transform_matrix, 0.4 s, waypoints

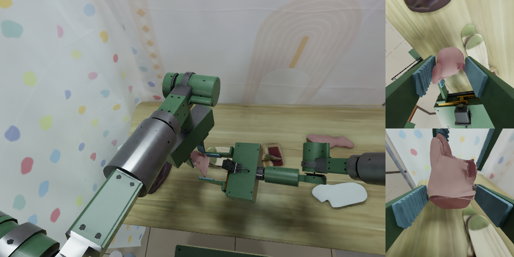R 413 72 149, 13 93 -33, 99 -15 -1, 72. L 430 105 191, -15 -7 -99, 85 -52 -9, 46. Camera 221 16 817, 42 15 -89, 11 -99 -12
right matrix: 0.060 0.989 0.134 0.413 0.326 -0.147 0.934 0.072 0.943 -0.012 -0.332 0.149; gripper: 0.072
left matrix: 0.505 0.850 -0.149 0.430 0.852 -0.519 -0.068 0.105 -0.135 -0.093 -0.987 0.191; gripper: 0.046

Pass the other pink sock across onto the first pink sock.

right matrix: 0.061 0.989 0.135 0.413 0.327 -0.148 0.934 0.073 0.943 -0.013 -0.332 0.149; gripper: 0.067
left matrix: 0.506 0.850 -0.149 0.430 0.852 -0.519 -0.068 0.105 -0.135 -0.092 -0.987 0.191; gripper: 0.043
